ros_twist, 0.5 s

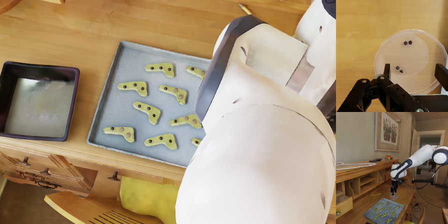R 653 -216 69, -1 0 -100, 13 99 0, 65. Camera 323 -14 843, 36 3 -93, 8 -100 0

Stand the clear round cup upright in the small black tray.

twist: {linear: {x: 0.001, y: 0.000, z: -0.026}, angular: {x: 0.00, y: 0.00, z: 0.00}}
gripper: {position: 0.065}
